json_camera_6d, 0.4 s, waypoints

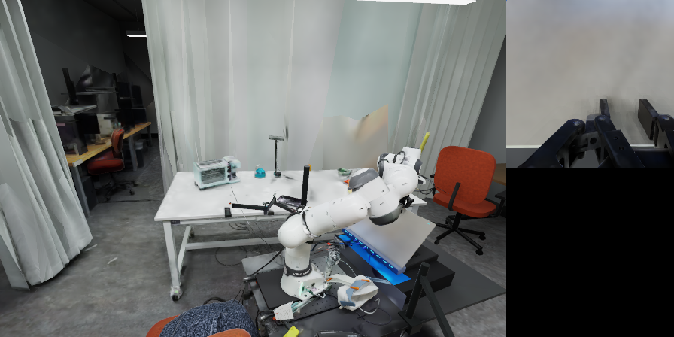R 785 223 1281, -2 95 32, -35 -30 89, 35. Camera 926, 0 -94 -34
{"arm": {"position": [0.785, 0.223, 1.281], "rotation": [-0.937, 0.092, -0.336, -0.348, -0.303, 0.887], "gripper": 0.035}}

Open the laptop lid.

{"arm": {"position": [0.836, 0.256, 1.319], "rotation": [-0.929, 0.122, -0.350, -0.370, -0.316, 0.873], "gripper": 0.034}}
